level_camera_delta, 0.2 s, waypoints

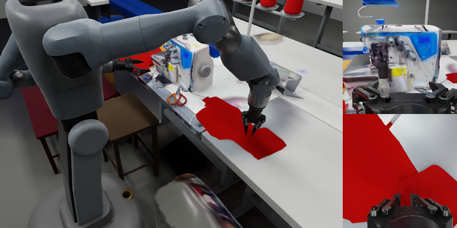R 329 734 808, 4 99 14, 95 1 -33, 20. L -125 617 1193, 88 25 42, 43 1 -90, 103. Camera 751, 0 61 79, 100 0 0

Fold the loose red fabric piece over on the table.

R500501498499500500480
